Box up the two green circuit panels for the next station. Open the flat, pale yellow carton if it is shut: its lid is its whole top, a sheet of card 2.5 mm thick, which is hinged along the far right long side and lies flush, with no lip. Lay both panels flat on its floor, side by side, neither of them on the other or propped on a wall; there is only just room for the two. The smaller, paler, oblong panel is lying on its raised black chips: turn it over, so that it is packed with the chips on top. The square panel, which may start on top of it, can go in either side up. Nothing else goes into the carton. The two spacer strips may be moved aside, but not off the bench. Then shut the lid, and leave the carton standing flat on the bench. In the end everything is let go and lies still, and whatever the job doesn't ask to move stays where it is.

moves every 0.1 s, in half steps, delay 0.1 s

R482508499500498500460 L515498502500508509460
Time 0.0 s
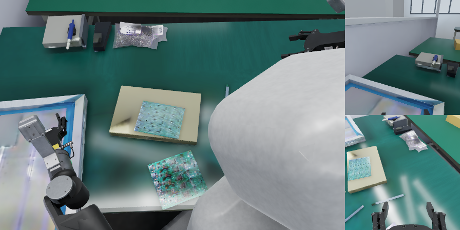C560 R582649389428558538546500589070e647642292 L410683349452527583586498551070e490675228

R466518499500496500460 L529498505500518521460
R435530498500492500460e509492517 L552502506498528533468
R411540498501488498467e509494528 L567506508497536542488
R393554490497484496479 L576508508498540545500
R382554493498484499493 L572508506495540545500
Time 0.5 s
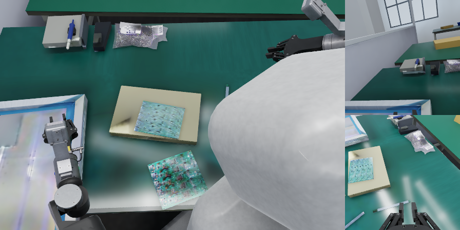C560 R568657389427559534542500591009e647643297 L422680352466514593592523530027e485673220

R379554492500484500500 L572508506495540545500
R379554492500482500500 L571506508498540545500
R378554493500482500500 L569508504500540546500
R380554497501484498500 L566510500499538547500
R378552496501484498500 L564516497497538546500
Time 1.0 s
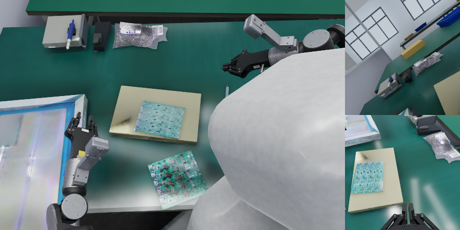C560 R539672388424560524530500595003e643647315 L441681353498507600579562497026e475668214

R378550496500484500500 L565518495498540545500
R379550499500484500500 L560526488499540547500
R380550501500484500500 L559532485499540547500
R383548503502486501500 L556538478500538546500
R384546502502488501500 L553540475500538546500
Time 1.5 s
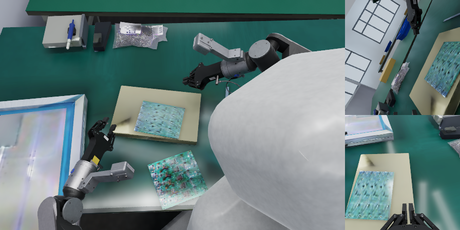C560 R509688387422562513517500599003e628654335 L459687350530514594539588474026e466664214

R402546500500490500500 L552546469498538545500
R418544500499494502500 L552546469500538546500
R436544499 L552552469500536541500
R448544498 L549556470499534538500
R461538501 L535550478499524527500
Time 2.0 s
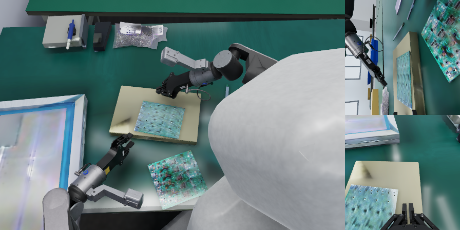C560 R489701387422562509511500599003e611662341 L474701342551532580489594468026e461661216

R466534499 L521540487499512513500
R479518500 L510524494500504504500e489494503
R492506498 L504506500e489492503
hold
hold
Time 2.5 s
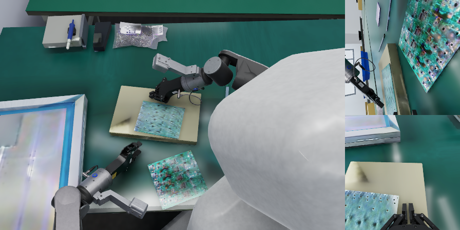C560 R484706387422562508511501599003e605664341 L478707340554538575478593470026e459660217

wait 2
R498502499
R499502497
R498504495
R498504495
R498504495
R498504495
R499506493
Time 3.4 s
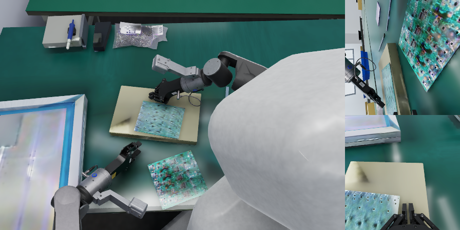C560 R483707386422561509511500599003e605664341 L478707340554538575478593470026e459660217

R500506496
R499504497
R499506497
R499506497
R501508498
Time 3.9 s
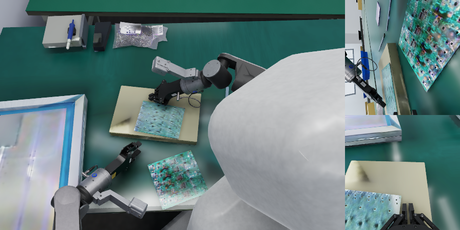C560 R483708386422561509511500599003e605665340 L478707340554538575478593470026e459660217

R500506500
R501508498
R500500500
hold
hold
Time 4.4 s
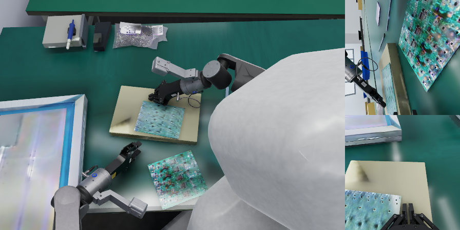C560 R483708386421561509511500599002e605665340 L478707340554538575478593470026e459660217

hold
hold
R498500487 L505504507
R495500476 L512508516
R486500467 L518508521
R479502463 L518508521
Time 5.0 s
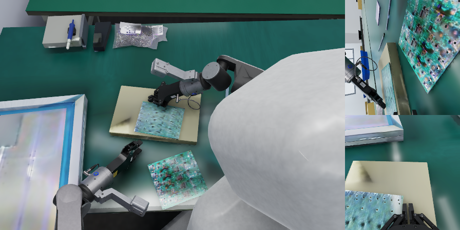C560 R482708384422562509512500599002e605665339 L479708342554538575478593470026e460661219

R474500460 L516504520
R474500460 L516502520e496500516
R479500463 L511500513e492496509
R482500467 L505500503
R485500473
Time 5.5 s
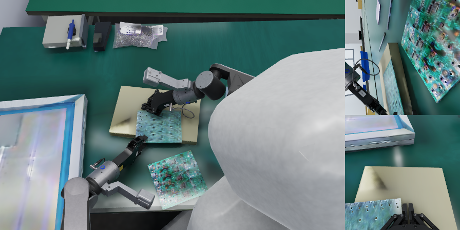C560 R477708376422562509512500599002e602668336 L482709346554537575478593470026e460662222

R486500476
R491486500
R494474515
R508448534
R525430549
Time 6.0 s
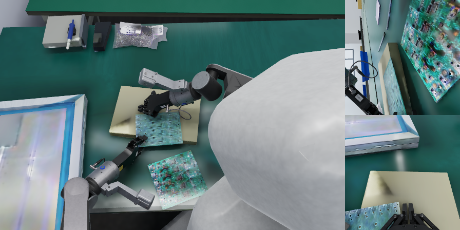C560 R475705374422562508511501599002e601668336 L482709346554538575478593470026e460662222

R562442544503504495500
R597466531501506489500
R610482520501504487500
R608486519501504487500
R582488516500504491500
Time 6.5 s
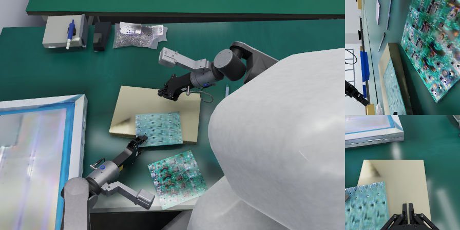C560 R494695382427567510514501599002e613662339 L482709346554538575478593470026e460662222

R564492513499502493500
R534496505
R511498504 Le493494501
Le493494501
hold
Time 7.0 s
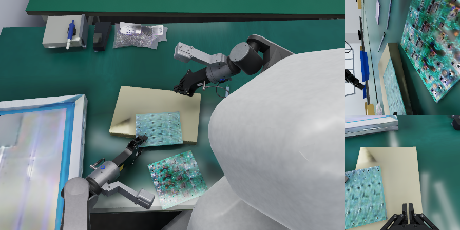C560 R505693384430570511515500599002e621658339 L482709346554538575478593469026e459661222

hold
hold
hold
hold
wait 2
L498500499500500500473
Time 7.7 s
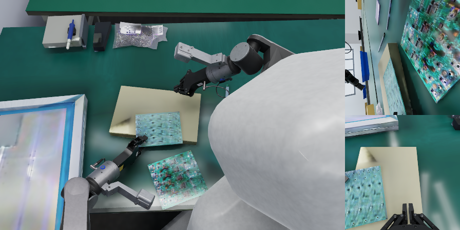C560 R505693384430571511515500599002e621658339 L482709346554538575478593469026e459661222

L498500499500500500473
L500500500500500500486
L499506497499500502487
L499506497499500502487
L499506497
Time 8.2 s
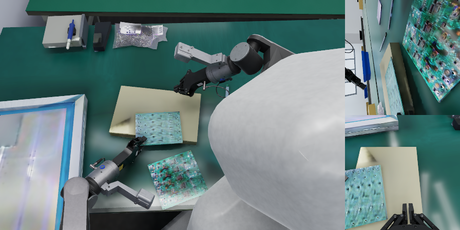C560 R505693384430571510515500599002e621658339 L482708346555537575478593470014e459661222

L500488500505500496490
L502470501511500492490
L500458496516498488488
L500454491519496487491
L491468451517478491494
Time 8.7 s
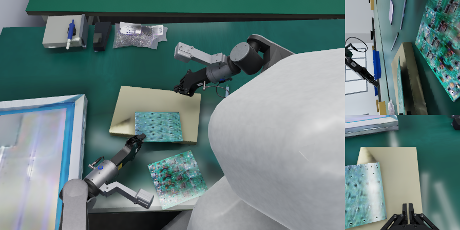C560 R505693384430570511515500599002e621658339 L482700346556526579485597480004e460660218

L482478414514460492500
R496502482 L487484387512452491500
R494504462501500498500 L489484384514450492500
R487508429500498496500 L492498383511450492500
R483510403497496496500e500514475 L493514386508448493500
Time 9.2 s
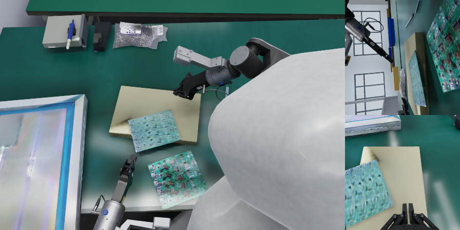C560 R504693379431571511515499599002e621659337 L476694325521510597495599491000e468651192

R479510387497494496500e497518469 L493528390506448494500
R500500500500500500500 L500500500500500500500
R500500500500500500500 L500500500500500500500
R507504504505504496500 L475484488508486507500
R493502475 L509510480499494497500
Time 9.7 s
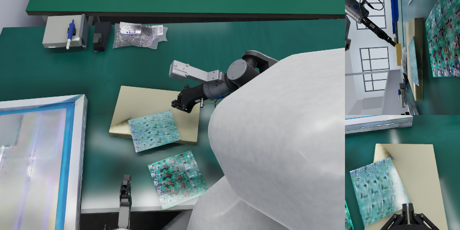C560 R503694369432573511514498599002e621661334 L473696313498506600497600494000e476646182

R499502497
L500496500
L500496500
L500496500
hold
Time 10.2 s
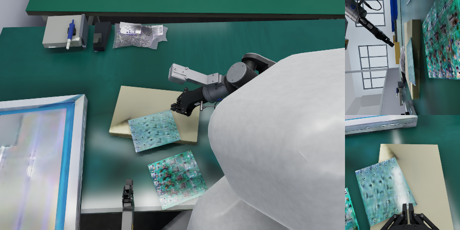C560 R502694367432573510514499599002e621661333 L473697311497506600497600494000e477646181

hold
L498504515496512500526
L497512530490526501526
L488518555484544507520
L485526572478556511500
L475522582477562512500
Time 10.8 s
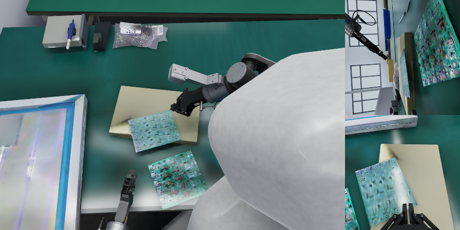C560 R502695367432573510514499599002e621661333 L475701318522516596495599484025e469648189

L473522586477564512500
L477518590481556513500
L487514593485550510500
L508506576493528505500
L519496561499506502500e484498557
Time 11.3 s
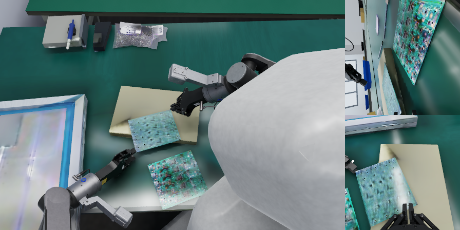C560 R502695367432573510514499599002e621661333 L474708337563536569476593473025e454657221

L529502535e488494525
L525502525
L515498515
L505496507
hold
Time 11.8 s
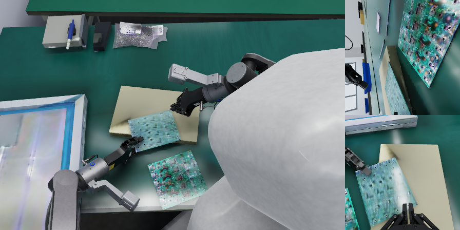C560 R502695367432573510514499599002e621661333 L479708345564537567475593473025e453657229

hold
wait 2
L500498500502500501474
L500496500502500501474
L500486500505500496486
L499484497507500492488
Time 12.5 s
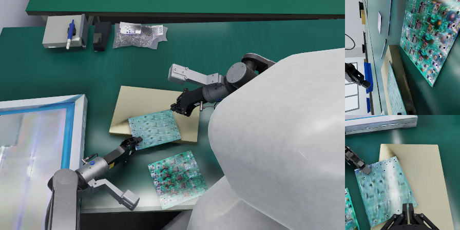C560 R502695367432573510514499599002e621661333 L479706345565535568476594475011e452657229

L499480497509500491490e485486498
L497480496509500491492e483484497
L496482495508500493494
L496484495508500493500
L496486495506500494500
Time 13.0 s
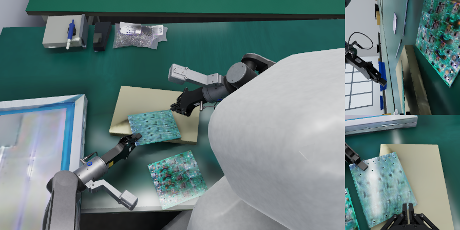C560 R502695367432573510514499599002e621661333 L479699346567522571485598485003e450655229

L497484496505500496500
L497490496e490490497
Le491490500
hold
hold
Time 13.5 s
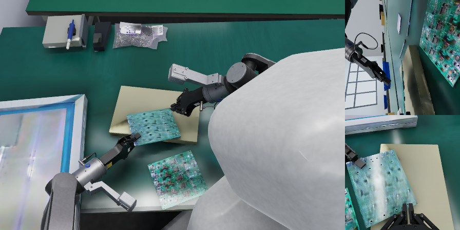C560 R502695367432573510514499599002e621661333 L479697345568519571487598487003e449654228

hold
hold
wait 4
L497500485501490498497
L494500469501482498497
L494508437501472498497
